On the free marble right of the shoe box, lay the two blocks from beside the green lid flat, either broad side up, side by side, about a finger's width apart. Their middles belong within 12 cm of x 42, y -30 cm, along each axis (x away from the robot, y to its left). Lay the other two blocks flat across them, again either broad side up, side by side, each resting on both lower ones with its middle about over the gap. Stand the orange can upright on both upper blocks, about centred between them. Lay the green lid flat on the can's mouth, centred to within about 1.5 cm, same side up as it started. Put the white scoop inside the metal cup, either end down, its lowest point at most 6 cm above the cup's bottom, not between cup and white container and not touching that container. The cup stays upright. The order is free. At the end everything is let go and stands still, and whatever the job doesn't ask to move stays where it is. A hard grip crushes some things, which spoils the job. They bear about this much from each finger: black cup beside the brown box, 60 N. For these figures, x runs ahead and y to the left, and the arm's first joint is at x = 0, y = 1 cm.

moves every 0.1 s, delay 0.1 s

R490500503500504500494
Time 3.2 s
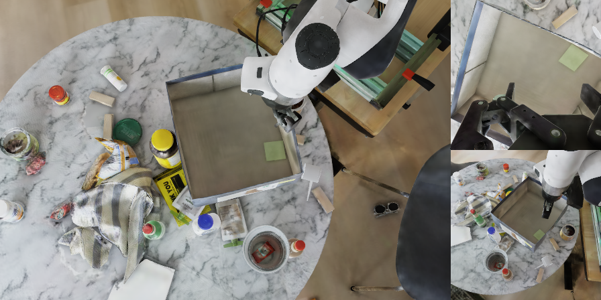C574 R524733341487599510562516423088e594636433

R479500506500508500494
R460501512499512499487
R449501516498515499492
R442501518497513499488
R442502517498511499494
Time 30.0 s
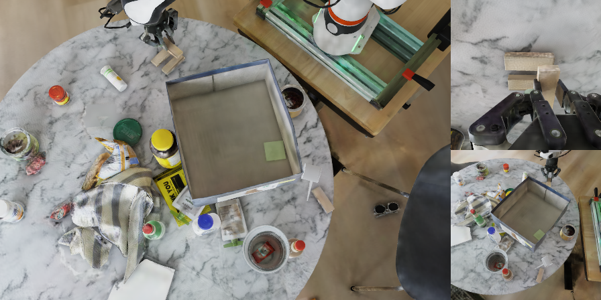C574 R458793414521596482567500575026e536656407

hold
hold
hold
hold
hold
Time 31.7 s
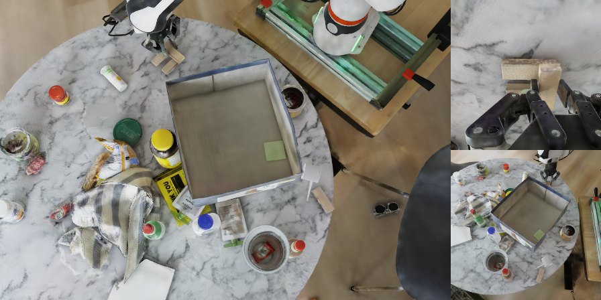C574 R458800414520596482567500575033e533658410

hold
R500501497
hold
R499501502
hold
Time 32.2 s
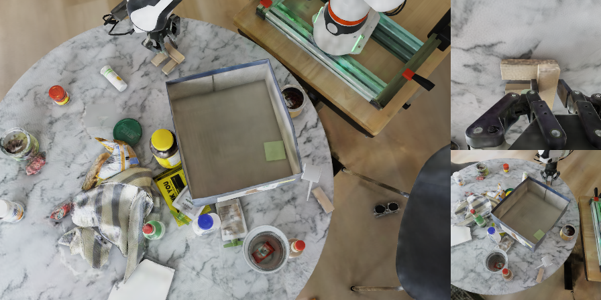C574 R459800414520596482567500575033e533657411

hold
hold
hold
hold
hold
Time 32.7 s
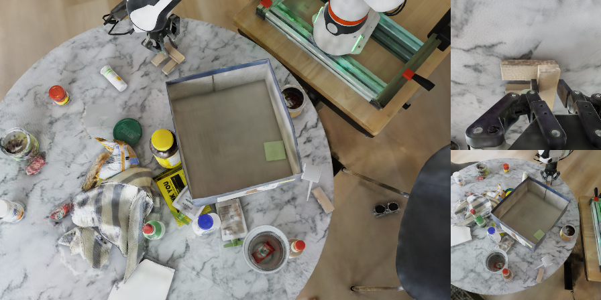C574 R459800414520596482567500575033e534657411

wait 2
R499487500
R498474500
R504456487503506499500
R510449476507511498500
R515448465510512497505e539474506
R514450465510513497505e535478509
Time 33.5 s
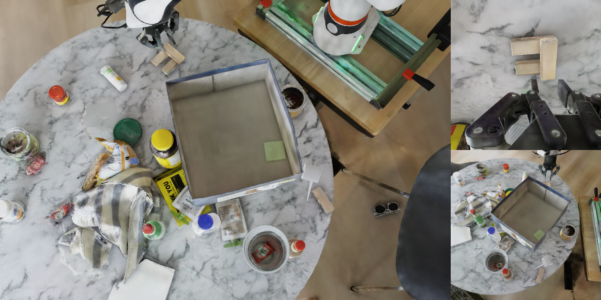C574 R460782407520597486574494567034e543649413

R513449469509514497506
R513449467509514498500
R514449465510513498500
R515450466510514497500
R519454464510515497505
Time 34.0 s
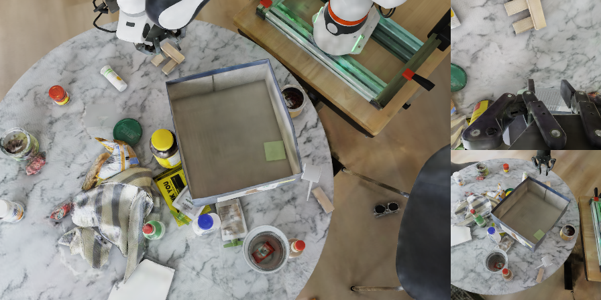C574 R466755388521598498588482543041e559641417

R522457461510515497505
R529464457508514499507
R532468457505514501500
R538478457500513505505
R542485456496511508500
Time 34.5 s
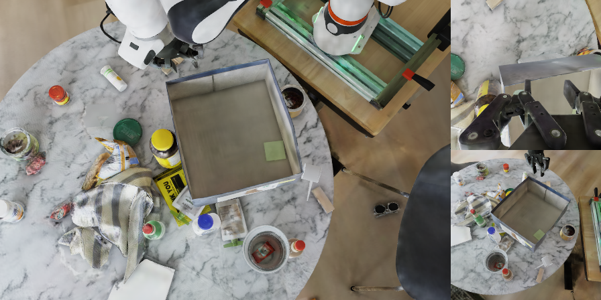C574 R480735366522598504596478515050e567638420

R546495457495511510500
R547500458496511509500
R547504458496510509505
R547505458495510509505
R548505460495510509506
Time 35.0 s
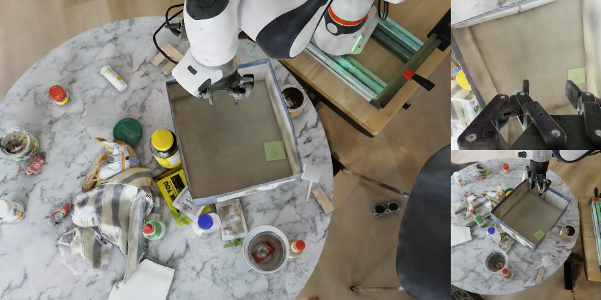C574 R506732341503600492600496494057e582636431

R547504460496510509500
R546504459496510508500
R546505458496510508500
R546504460495510509505
R546504460496510509505
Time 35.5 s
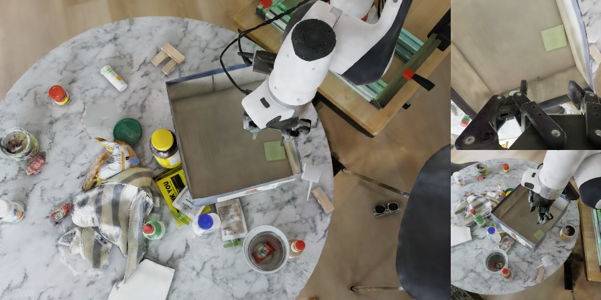C574 R529734321488598485597509477060e590636432

R547505460496510509510
R545506459496511509507
R545515465495513511505
R544522473494514512500
R527517486496509508500
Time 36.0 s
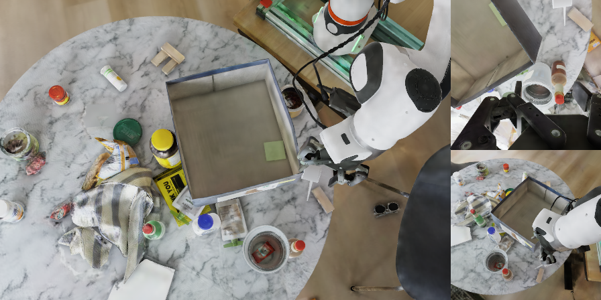C574 R557740301465592481586524454071e594636425

R521526500493502506500
R521538510488499505500
R528557526486497505500
R516553536488496505500
R502546537489497505500
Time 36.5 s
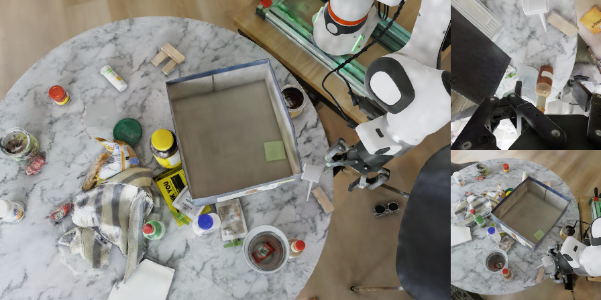C574 R568760308457583465584523451071e599637421

R505550539489497503500
R505550539490497503500
R506555544490496503500e474499476
R504559544490496503500e446496471
R503557536488495502500e423498465
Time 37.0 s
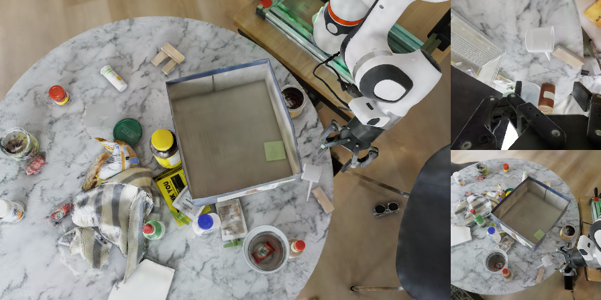C574 R569780325453576455584522451071e599639415

R501541514487495501500e422503465
R498526499491497500500e434508470
R495508495
R497498496
R502498501
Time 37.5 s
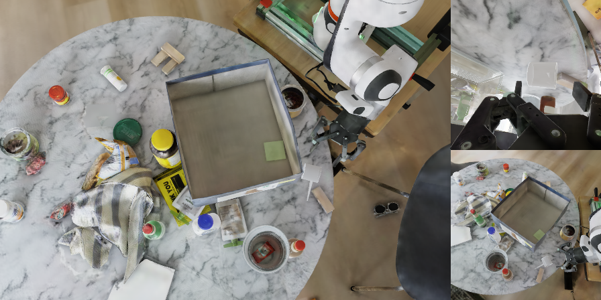C574 R569791327456570444586517452071e576640404

R501499502
R498501502
R498500501
hold
hold
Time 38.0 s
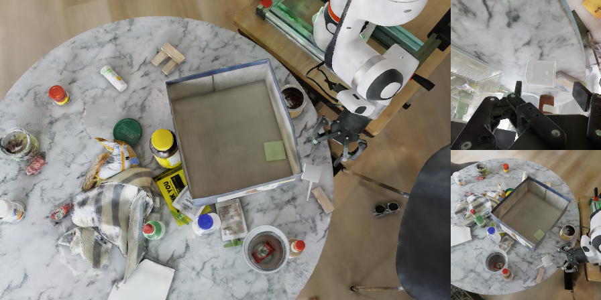C574 R569791327455570444586517452071e576640404

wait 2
R496507494500502500500
R493514488500504500500
R490522485
R487522485
R490514487
